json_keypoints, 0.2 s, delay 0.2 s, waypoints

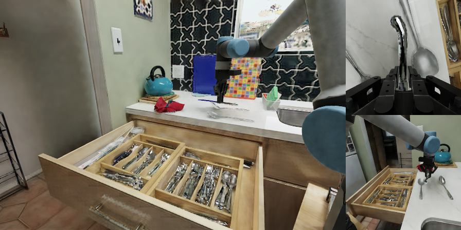R 569 -266 86, -1 1 -100, -5 100 1, 16. Camera 131 525 301, 67 -67 -33, -71 -71 -1
{"arm": {"points": [569.4, -267.2, 206.4, 569.6, -284.2, 86.3, 567.8, -248.4, 86.6]}}

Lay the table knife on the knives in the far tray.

{"arm": {"points": [570.1, -267.6, 214.5, 570.4, -277.2, 94.4, 569.5, -257.0, 94.5]}}
